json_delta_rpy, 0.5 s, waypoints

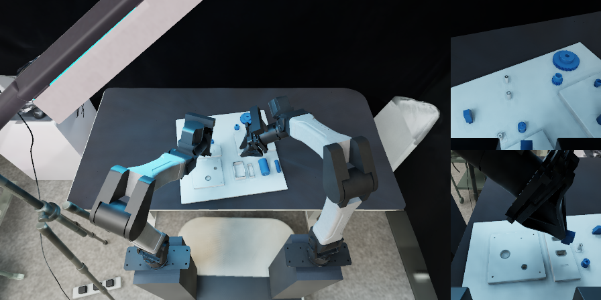R 321 -30 122, -3 87 -50, 100 3 0, 29. L 374 99 96, 81 -28 -51, -33 -95 0, 9. Camera -194 41 917, 55 -1 -84, -2 -100 0

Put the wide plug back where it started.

{"right": {"position": {"x": 0.0, "y": 0.0, "z": 0.1}, "rotation": {"roll": -0.1, "pitch": 0.0, "yaw": -0.1}}, "left": {"position": {"x": -18.5, "y": -31.8, "z": 15.3}, "rotation": {"roll": 1.1, "pitch": -0.8, "yaw": -27.1}, "grip": 0.00}}
